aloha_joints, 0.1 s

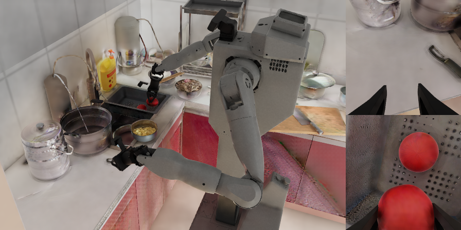R joints -68 -54 94 85 -110 -50 -19, 627 -265 225, 16 23 -96, 26 -95 -18, 59. L joints -31 36 32 -121 29 45 27, 446 476 373, 79 -20 -58, -25 -97 -1, 37. Camera -241 1476 1434, 31 -76 -56, -93 -38 0
[-0.538, 0.627, 0.557, -2.104, 0.509, 0.783, 0.470, 0.41, -1.186, -0.946, 1.645, 1.476, -1.913, -0.865, -0.323, 0.66]

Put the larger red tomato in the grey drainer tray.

[-0.538, 0.627, 0.557, -2.104, 0.509, 0.783, 0.470, 0.42, -1.147, -0.926, 1.663, 1.378, -1.877, -0.858, -0.229, 0.63]
